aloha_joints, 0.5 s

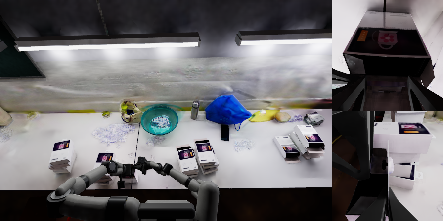R joints -11 13 -55 -92 8 3 -36, 343 245 179, -3 98 -20, 100 3 0, 2. L joints -76 80 -99 -114 -69 -28 -28, 309 292 199, 26 2 -97, -8 100 0, 50. Camera -90 -18 1289, 65 2 -76, 0 -100 -3
[-1.330, 1.400, -1.728, -1.983, -1.203, -0.485, -0.495, 0.56, -0.191, 0.224, -0.968, -1.612, 0.131, 0.045, -0.634, 0.02]

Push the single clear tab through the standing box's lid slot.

[-1.322, 1.362, -1.692, -1.942, -1.162, -0.532, -0.512, 0.44, -0.197, 0.215, -0.955, -1.609, 0.209, 0.127, -0.668, 0.00]
